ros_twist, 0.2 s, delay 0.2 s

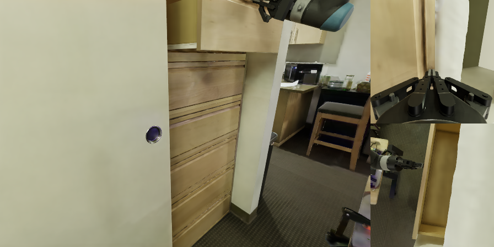R 599 -40 937, 94 0 34, -34 0 94, 1. Camera 190 708 734, 69 -63 -35, -68 -74 1

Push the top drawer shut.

twist: {linear: {x: 0.220, y: -0.002, z: 0.000}, angular: {x: 0.00, y: 0.00, z: 0.00}}
gripper: {position: 0.000}
